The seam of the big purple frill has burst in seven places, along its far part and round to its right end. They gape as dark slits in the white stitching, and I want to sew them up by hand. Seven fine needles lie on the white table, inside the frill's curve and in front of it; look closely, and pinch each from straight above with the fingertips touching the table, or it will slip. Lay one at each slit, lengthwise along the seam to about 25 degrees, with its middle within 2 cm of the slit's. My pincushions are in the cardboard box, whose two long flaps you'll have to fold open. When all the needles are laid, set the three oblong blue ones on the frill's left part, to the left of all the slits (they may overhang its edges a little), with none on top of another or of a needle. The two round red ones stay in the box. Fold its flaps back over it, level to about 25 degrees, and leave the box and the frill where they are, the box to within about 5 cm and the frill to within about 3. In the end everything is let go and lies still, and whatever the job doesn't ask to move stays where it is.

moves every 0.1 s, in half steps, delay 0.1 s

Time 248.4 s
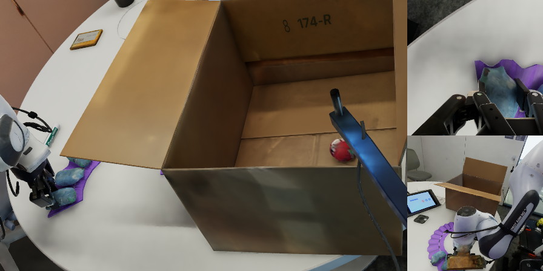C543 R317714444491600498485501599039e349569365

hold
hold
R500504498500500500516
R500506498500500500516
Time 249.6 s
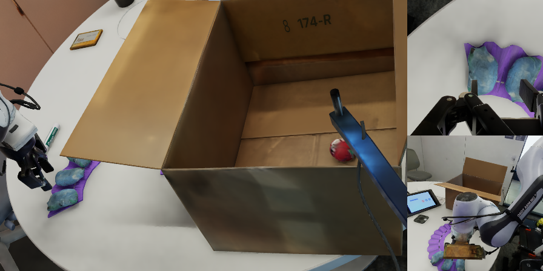C543 R324694448500600500490500599055e349559357

R625382465492524452500
R629390467492526452500
R629394469492526452500
R629392475492526452500
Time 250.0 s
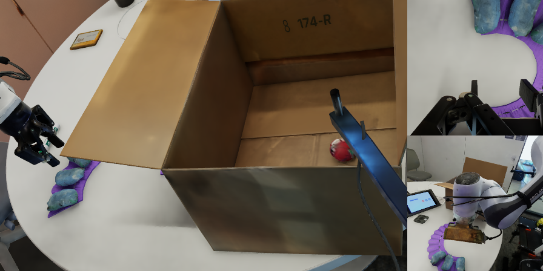C543 R344678446525597497503502600055e348551349

R627390481492526452500
R625388485492526452500
R625396485494526454500
R625402483494524454500
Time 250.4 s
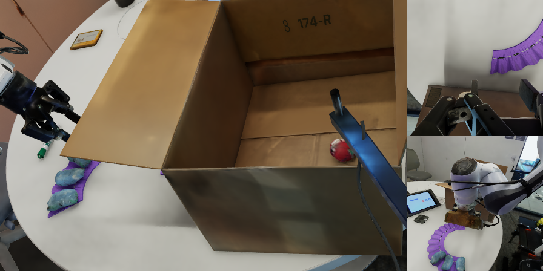C543 R364663445548587491516501599055e347548346

R615428478493518468500
R603450474495510480500
R577470473494506492500
R569466467494504498500
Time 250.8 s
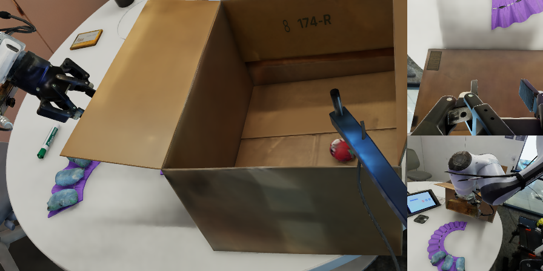C543 R382655444560579487524498597055e349547346

R565458462494502500500
R563422462494498502500
R561392462494498504500
R566368458494496510500
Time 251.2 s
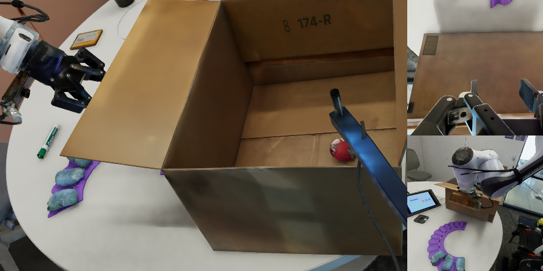C543 R391650443561578486526497597055e351545344

R576356455493496514500
R596364450495496524500
R610376444499494534500
R604410444498494540500
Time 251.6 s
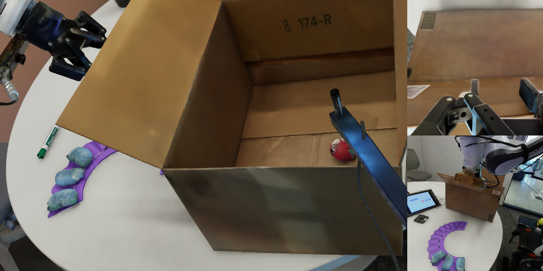C543 R403630441558581488526496596055e358539335

R590438445500494542500
R576458455502494540500
R547478470501492532500
R547490474503492532500
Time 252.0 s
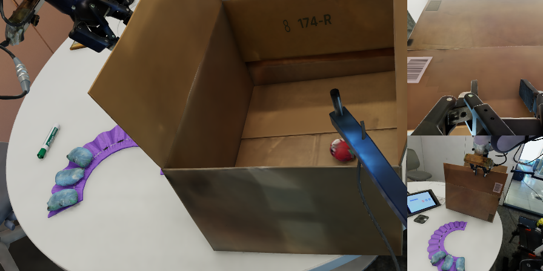C543 R422619434542590489528499596055e366535327

R553498478505490534500
R567500477507492536500
R559498480505492530500
R561504482507492530500
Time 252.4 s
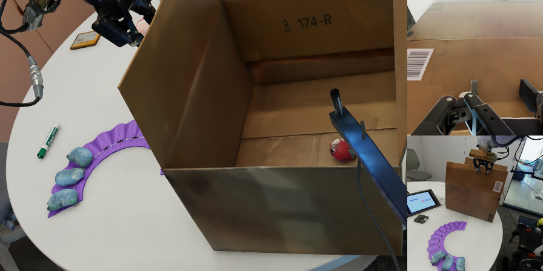C543 R432619430530595491528500596055e369534326

R559514486507490530500
R567522487509490534500
R558520492507492528500
R560532496507492526500
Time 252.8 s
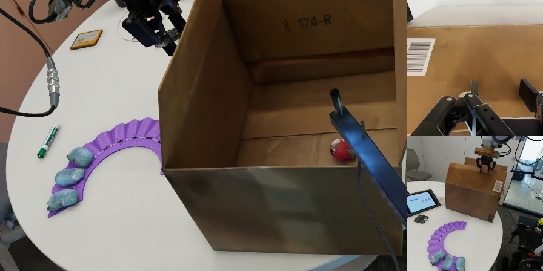C543 R440621426518598494528501596055e373535326

R558544500507492526500
R560556502507490526500
R550548504505492522500
R548556506505492516500
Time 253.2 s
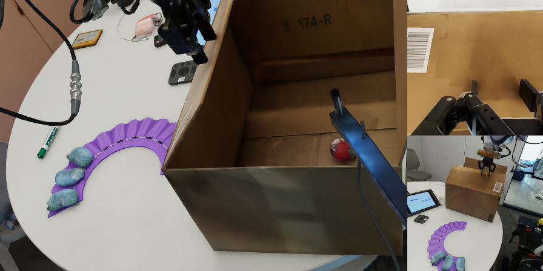C543 R449627423506600497528501596055e376537329

R540562510504492512500
R536564509504490510500
R532562509504490508500
R522542513506490506500
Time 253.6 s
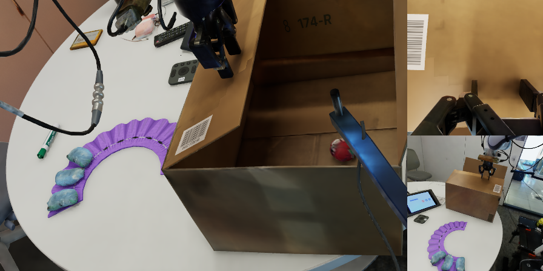C543 R457638421502600497528503596055e379540335

R513534515506492506500
R505528514506492506500
R501528514506492506500
R499528514506492506500
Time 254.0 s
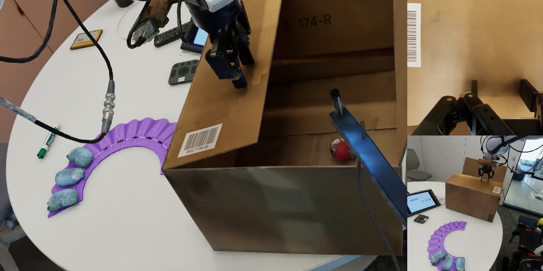C543 R459643421502600497527502596055e381542338

R500528512506492506500
R498526512506492506500
R496524510506492506500
R496524510506492506500
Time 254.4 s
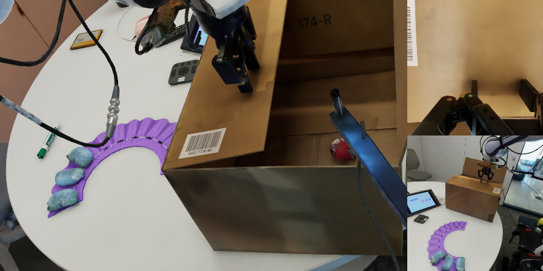C543 R460646421502600497527503596055e381543339

R494522510506492506500
R492516510506492506500
R490510510506492506500
R490506510506492508500
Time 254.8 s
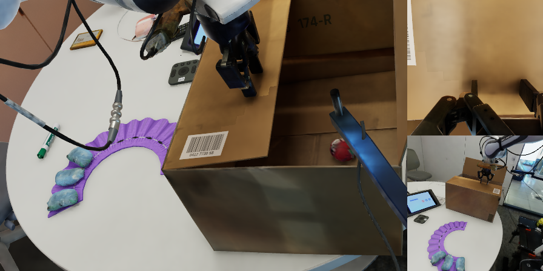C543 R461648421503600496527503596055e382544340

R490504510506492508500
R490504510506492508500
R492504508506494506500
R494502506504496504500
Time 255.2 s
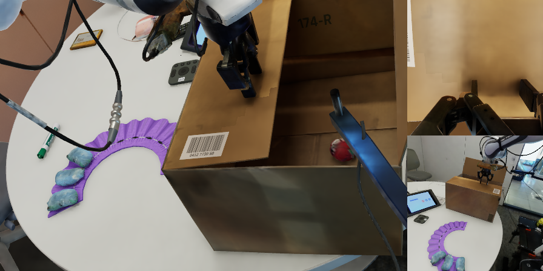C543 R460649422500600498525502597055e382544340

R496500504
hold
hold
hold
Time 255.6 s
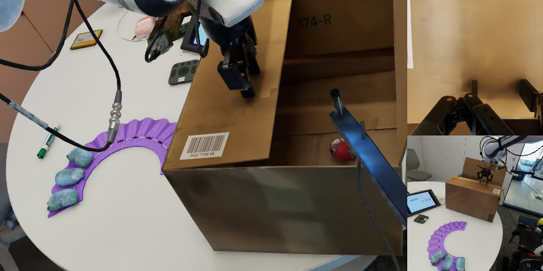C543 R460649423499600499524501597055e383544340

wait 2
R522456493498500492500
R542416488497500484500
R579388477493500478500
R601378466491502476500
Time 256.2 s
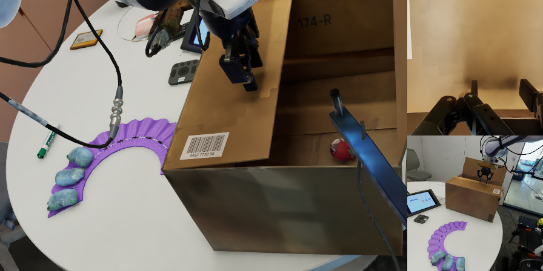C543 R465642423505600501522498597055e383543339

R614382458489504478500
R620390454487504477500
R624394455485504477500
R624398457485502477500
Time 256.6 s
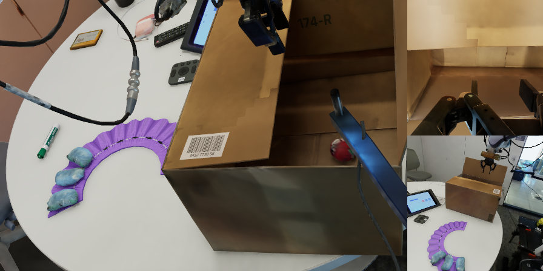C543 R483624418517599500524496597055e385543337

R628402461483502477500
R631406465483500477500
R621426469483500479500
R611444472483500483500
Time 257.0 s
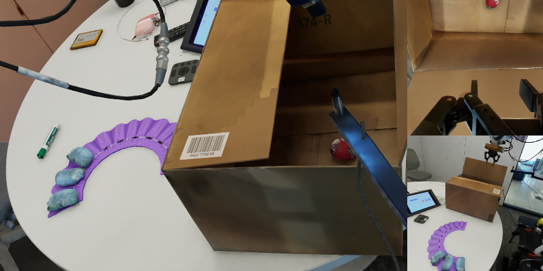C543 R501609412527596498524495597055e390545337

R603458476483502485500
R571476485484502491500
R571486487486502493500
R573492487488500498500
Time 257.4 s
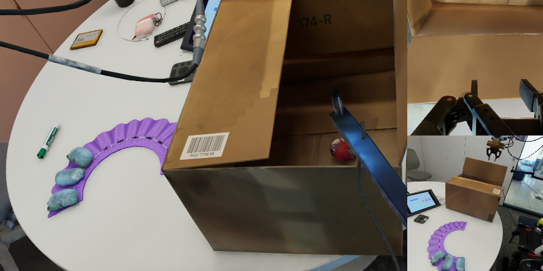C543 R513605409532595496524496597055e395549340

R575494487490500500500
R583510485492500502500
R585524487492500502500
R566528495492500502500
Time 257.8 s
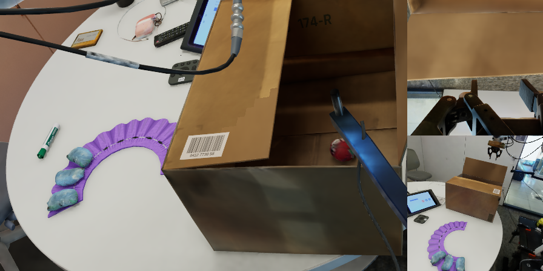C543 R524604405533594494524498597055e403556342

R544552502492500502500
R520570511494498502500
R485580517494498502500
R461582523
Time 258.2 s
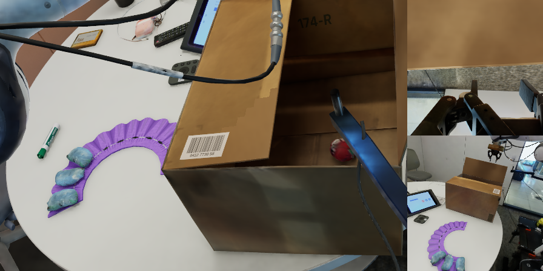C543 R532612404532594492525499597055e409562344

R431560523
R403536520
R385514514
R392508508498504504500
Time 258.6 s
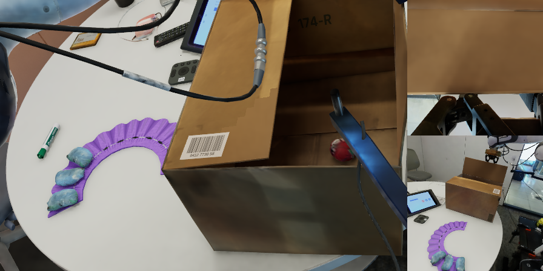C543 R527619408534594493522500598055e405561346

R392520506500504506500
R396530502500506508500
R394536502500506510500
R410534499498506508500
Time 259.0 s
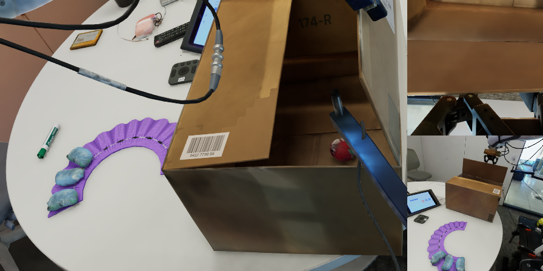C543 R512621412530595494522499598055e396553344

R414546497498506508500
R416554499500504510500
R412560501500504512500
R426548499500504510500
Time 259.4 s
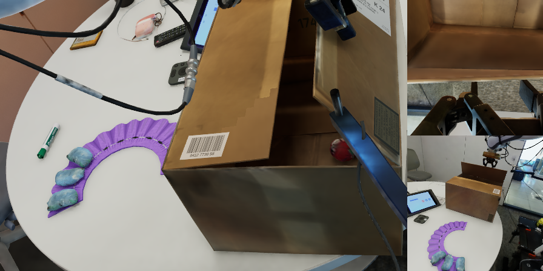C543 R501628413524597494522501598055e392550343

R432554501502506510500
R436562502504506510500
R436576504504506512500
R446564502504506510500
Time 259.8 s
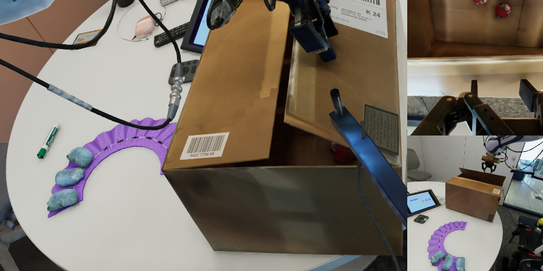C543 R494637414519598495522501598055e391549343

R454570500504506510500
R462576501504506508500
R470570501502504508500
R474514497
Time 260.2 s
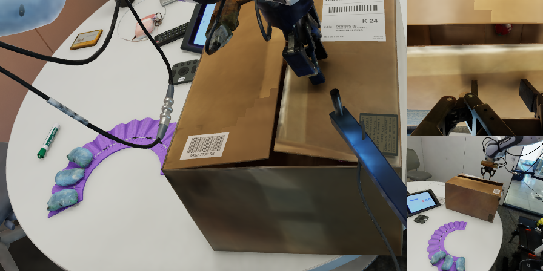C543 R489646415514599496523500597055e390549343

R478456493
R478406491
R472376487
R467362479
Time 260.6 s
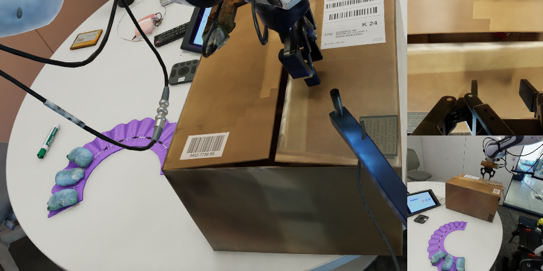C543 R487643416513599498523499597055e390548342

R465360475494504500500
R473404475492506500500
R479446479492506500500
R487482481490506500500
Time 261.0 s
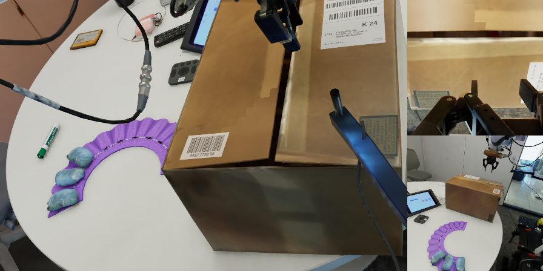C543 R483624415512599501521496598055e387542335

R493500482488506500500
R495504482488506500500
R497502484490508498500
R498500490492506498500
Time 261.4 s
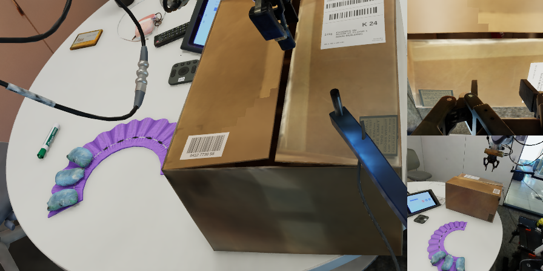C543 R482624414512599498522499597055e386541334

R500500494494504498500
hold
hold
R504498500
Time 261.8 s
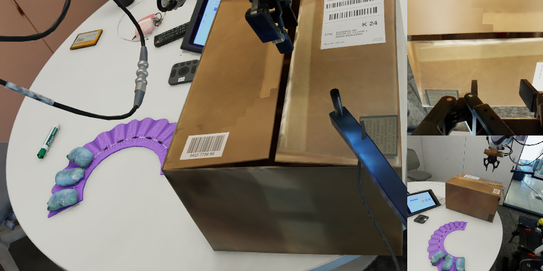C543 R482624413513599496524501597055e386542335

R502496502
R502498502
hold
hold
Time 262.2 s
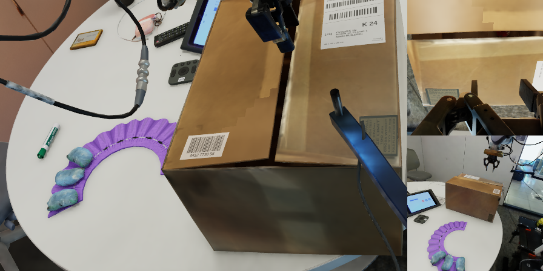C543 R482624413513599496524501597055e386542335

hold
hold
hold
hold
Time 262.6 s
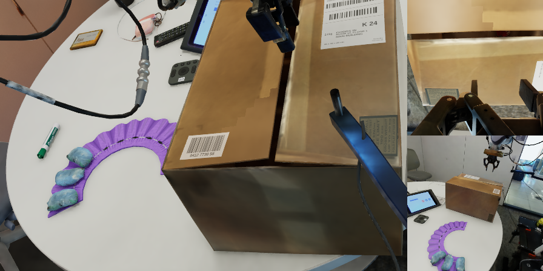C543 R482624413513599495524501597055e386542335

hold
hold
hold
hold
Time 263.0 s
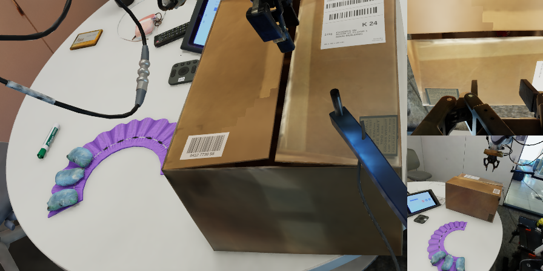C543 R482624413513599495524501597055e386542335

hold
hold
hold
hold
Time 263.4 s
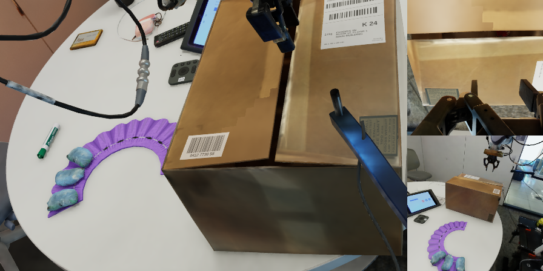C543 R482624413513599495524501597055e386542335

done
